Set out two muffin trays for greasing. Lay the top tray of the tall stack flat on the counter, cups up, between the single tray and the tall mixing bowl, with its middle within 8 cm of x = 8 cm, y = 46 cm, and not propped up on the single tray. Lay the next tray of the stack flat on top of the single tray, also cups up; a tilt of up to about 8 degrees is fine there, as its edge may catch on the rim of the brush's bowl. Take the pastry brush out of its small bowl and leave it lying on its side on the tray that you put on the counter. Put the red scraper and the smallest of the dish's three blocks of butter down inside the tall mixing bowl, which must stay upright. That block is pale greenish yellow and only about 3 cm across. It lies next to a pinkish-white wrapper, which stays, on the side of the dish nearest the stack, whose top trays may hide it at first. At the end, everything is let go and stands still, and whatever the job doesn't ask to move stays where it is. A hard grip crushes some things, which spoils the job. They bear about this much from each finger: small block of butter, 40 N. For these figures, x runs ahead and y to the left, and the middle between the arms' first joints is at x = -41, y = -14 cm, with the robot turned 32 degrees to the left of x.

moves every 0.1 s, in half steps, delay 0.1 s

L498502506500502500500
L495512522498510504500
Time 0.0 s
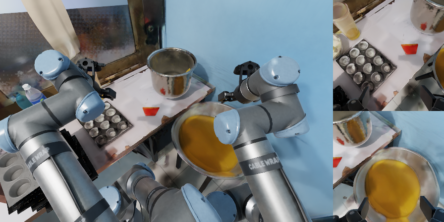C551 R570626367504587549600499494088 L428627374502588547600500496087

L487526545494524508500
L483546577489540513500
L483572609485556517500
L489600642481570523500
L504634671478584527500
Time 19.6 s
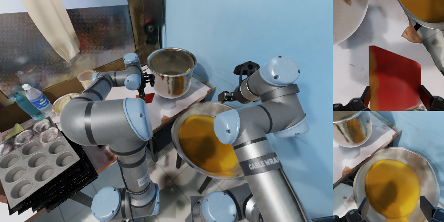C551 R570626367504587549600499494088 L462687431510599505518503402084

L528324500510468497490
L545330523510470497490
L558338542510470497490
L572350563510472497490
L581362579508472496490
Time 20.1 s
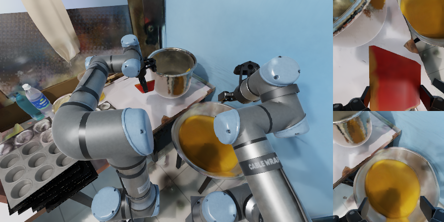C551 R570626367504587549600499494088 L467661432510599512533508406084

L590380594508474496490
L596390604506476496490
L599398610506476496490
L601402614506476498490
L601406616506478498490
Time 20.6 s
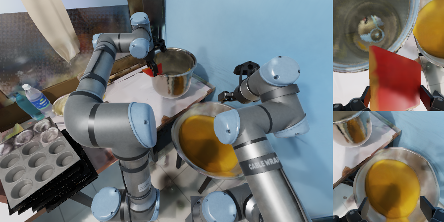C551 R570626367504587549600499494088 L480642446510598518546511412084

L601406616506478498490
L601408614508478498490
L599410614508478496490
L588424600506480498490
L575436585504484498490
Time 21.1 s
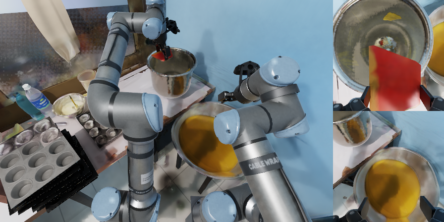C551 R570626367504587549600499494088 L495627464508597523556514418084

L553458557502488498490
L532476534502492498490
L517492517
L510498507
L504502504
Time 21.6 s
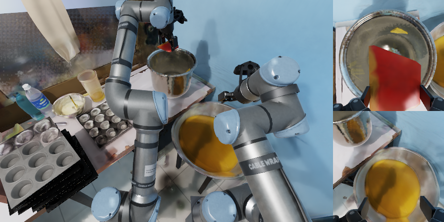C551 R570626367504587549600499494088 L502621472508597525561515422084

L502504502
L502504502
hold
hold
hold
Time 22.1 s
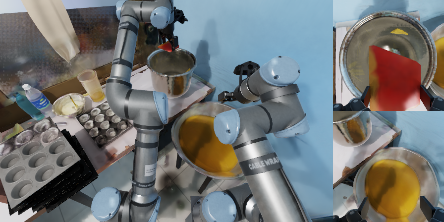C551 R570626367504587549600499494088 L503621473508596525561515422084

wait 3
L497554512492500504490
L492696536471500510490
L481876545445502519490
L484852539449502517490
L486780525459502514490
L478854499449502515490
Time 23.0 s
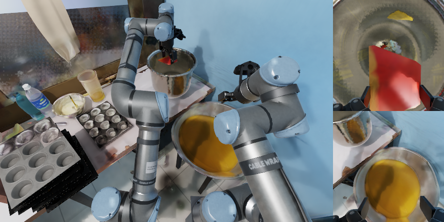C551 R570626367504587549600499494088 L502652477503600509560506420084

L481770491461502512490
L485712489469500508490
L476770466461502512490
L480706471469500510490
L478716463469502510490
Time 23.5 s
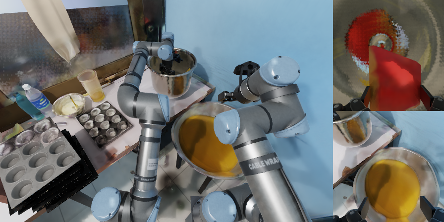C551 R570626367504587549600499494088 L499692476497599489560493420084

L484654471478500507490
L489604479486500505490
L493560488492500504490
L496530494
L496516496
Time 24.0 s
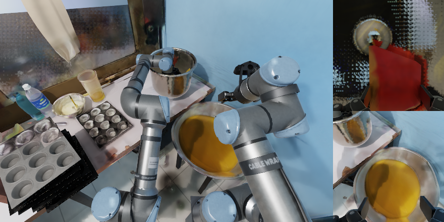C551 R570626367504587549600499494088 L497713473493597479560487421084

L498508498
L500504500
hold
hold
hold
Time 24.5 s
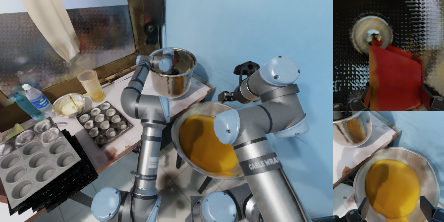C551 R570626367504587549600499494088 L497715472492597478560486421084

L500496500
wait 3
L500498500500500498514
hold
L500496500
hold
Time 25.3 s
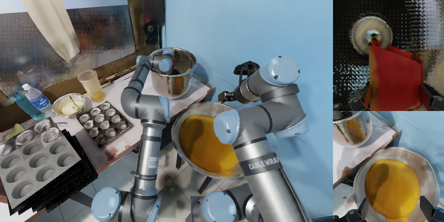C551 R570626367504587549600499494088 L497715472493597478560486421084

hold
hold
hold
hold
hold
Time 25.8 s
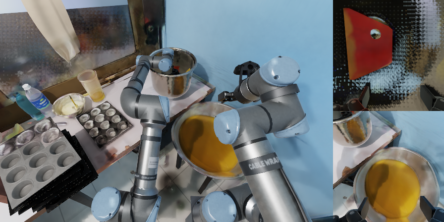C551 R570626367504587549600499494088 L497715472493597478560486421088

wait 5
L506480502502500500500
L510458507506500498500
L519416511512502497500
L527380516518502495500
L533348518525502491500
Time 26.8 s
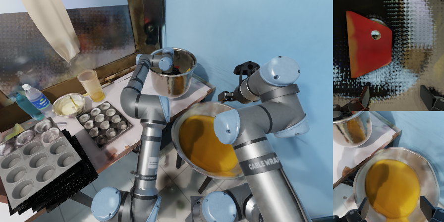C551 R570626367504587549600499494088 L498711473494598480560487421088

L535330518527502492500
L529364514522502493460
L525356512525502491460
L522350507527502492460
L514336503533502490490
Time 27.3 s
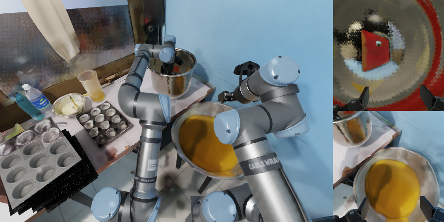C551 R570626367504587549600499494088 L502689475497600492559495419080

L506324496535500488460
L501316490539500486460
L497356490531500490470
L493356488531500490470
L489356485526494496481
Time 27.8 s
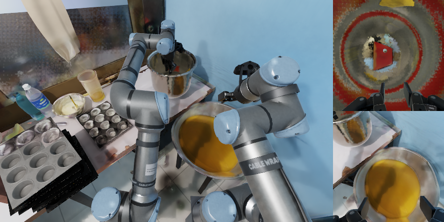C551 R570626367504587549600499494088 L503665475503600509558506419029

L487344483524488499500
L487360483516484507500
L487380485507480510500
L493414490503484510500
L496446492500488506500
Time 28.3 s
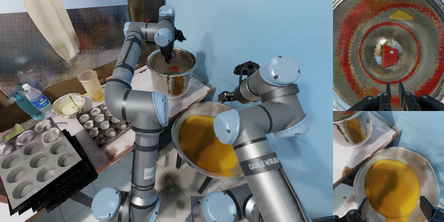C551 R570626367504587549600499494088 L501644473501598519563514424017

L498476496500494504500
L500490498
hold
hold
hold
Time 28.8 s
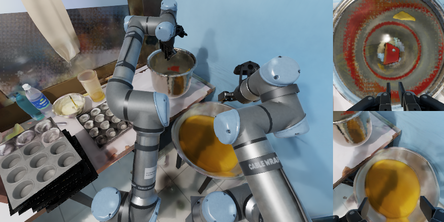C551 R570626367504587549600499494088 L501639472498598519565516426017

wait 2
L494504498498498500500
L478508493496492502500
L453518483492482505500
L418528469487468511500
L385536451481456517500
L352540431479444523500
L323546409474432528500
L301548388472422534500
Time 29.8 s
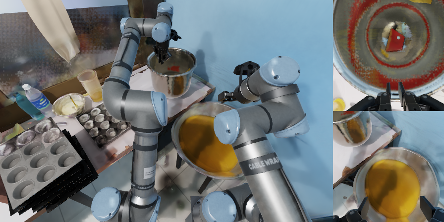C551 R570626367504587549600499494088 L488644467489599511576515437017

L280548364471416540500
L326536389478434533500
L318532371478430539500
L311528352477428545500
L290526323477420555500
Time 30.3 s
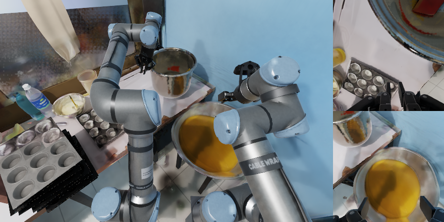C551 R570626367504587549600499494088 L462651452472596492591523464017

L333518353481436545500
L326514335481434551500
L325508319480436557500
L312502292480432567500
L352500331485448555500
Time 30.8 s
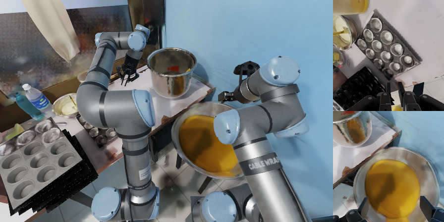C551 R570626367504587549600499494088 L432655426455583466588547497017

L353494319484450559500
L357490313484452561500
L354486297484454567500
L357482287486456571500
L367480287485462573500
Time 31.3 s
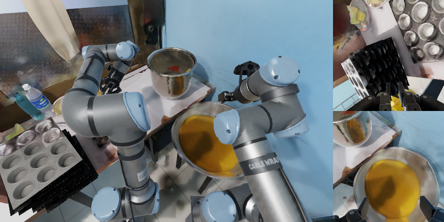C551 R570626367504587549600499494088 L409654397444562445567573514017

L380482294488470571500
L396482309490476566500
L410486326490484560500
L425488347493488552500
L440492368495492544500
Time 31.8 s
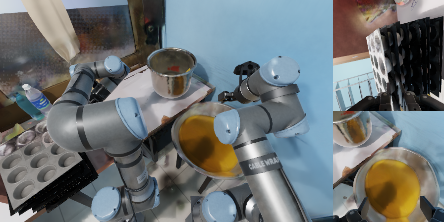C551 R570626367504587549600499494088 L391652368436536432535592516017

L453494389496496536500
L465496412498498528500
L476498436499498520500
L484498459499500514500
L491498475500500508500
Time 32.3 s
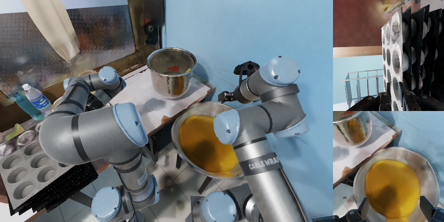C551 R570626367504587549600499494088 L384651352433523430517597515017

L495498486
L498498492
L500500494
L500500496
hold
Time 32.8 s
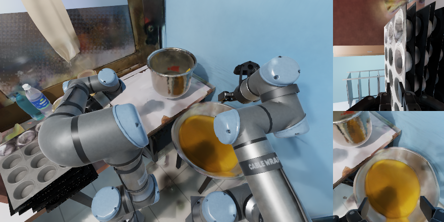C551 R570626367504587549600499494088 L383651350432521430515598515017

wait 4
L500508498496500504500
L498518494492500507500
L497528490487502511500
L497538486483502515500
L497542484481502517500
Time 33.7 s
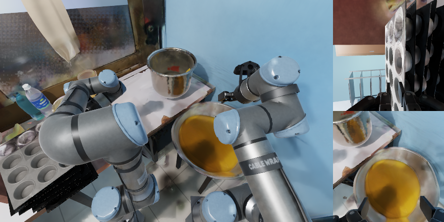C551 R570626367504587549600499494088 L383652349431517429512599512017

L489536479483502515500
L484530475487502511500
L480522475491502509500
L474514472494502506500
L472510470
